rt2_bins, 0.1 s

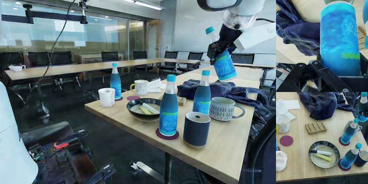R 737 -118 280, 54 41 -73, -82 44 -36, 66. Camera 91 -380 325, 60 74 -30, 78 -62 0

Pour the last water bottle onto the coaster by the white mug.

0 133 137 129 121 126 133 181
